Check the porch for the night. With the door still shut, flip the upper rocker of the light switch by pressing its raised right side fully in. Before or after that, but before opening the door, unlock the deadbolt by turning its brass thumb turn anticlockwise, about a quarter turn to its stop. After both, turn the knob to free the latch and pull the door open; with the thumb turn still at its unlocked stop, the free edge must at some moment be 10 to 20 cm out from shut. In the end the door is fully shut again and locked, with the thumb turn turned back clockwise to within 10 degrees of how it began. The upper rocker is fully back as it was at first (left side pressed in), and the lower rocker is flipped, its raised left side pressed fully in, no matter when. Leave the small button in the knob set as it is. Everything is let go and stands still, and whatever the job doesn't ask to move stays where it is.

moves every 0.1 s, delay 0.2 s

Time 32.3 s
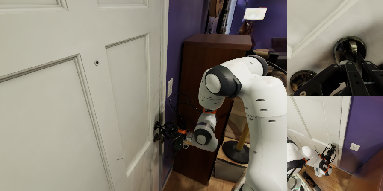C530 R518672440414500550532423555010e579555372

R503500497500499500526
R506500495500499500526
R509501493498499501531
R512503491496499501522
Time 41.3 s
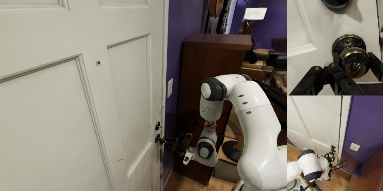C530 R522700435414498550549523584052e588580397

R479499512
R480499512
R482499510506499495490
R484499509511500492490
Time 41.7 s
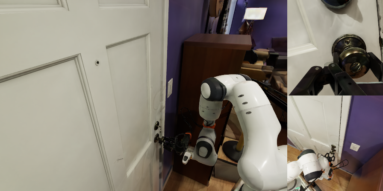C530 R521700436413498549548523585052e588580397

R485499508523500485490
R486499508534500479490
R487499507544500474490
R488499507550501470490
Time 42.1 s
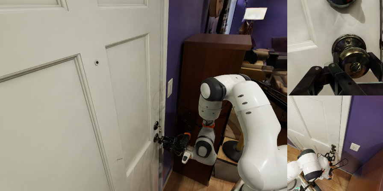C530 R520700437413498549548511587052e587580396

R490499506551501470490
R491499505550502470490
R492499505541502475490
R492499504533502480490
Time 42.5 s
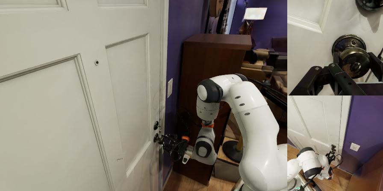C530 R520700437412498548545462581052e583580395

R492500505522503486490
R492500505515503490490
R492500505510503493490
R492500505507503494490
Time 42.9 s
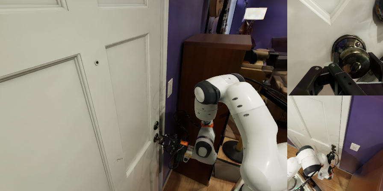C530 R520700437412498547537435567052e580580394

R492500505506503495490
R492500505506503495490
R492500505506503495490
R492500505506503495490
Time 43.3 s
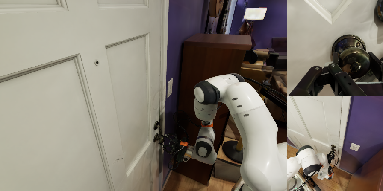C530 R520700437412498547536433565052e579580394

R497500502506504495525
R502500499507504495525
R503500498507504495525
R504499498506504495519
R505497498506503496510
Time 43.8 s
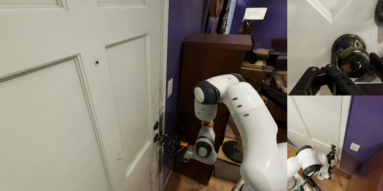C530 R521700437412499547535432564063e580580394

R506495498506503496500
R512489495506503497500
R516484491506502497500
R516469490506502497493
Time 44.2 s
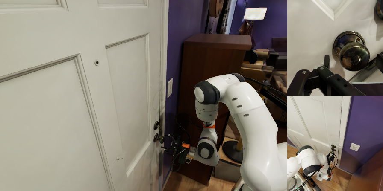C530 R524701435412500548535432564078e580580394

R515455491506501497493
R506437497506501497486
R499424502506501497492
R490425507505501497489
